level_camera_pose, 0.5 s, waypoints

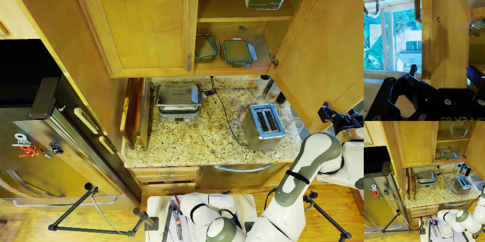R 596 704 481, 23 26 94, -97 -1 24, 83. Camera 1414, 0 86 51, 100 0 0
R649676370523526594403499524083

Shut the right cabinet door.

R645676369522526594403499524083
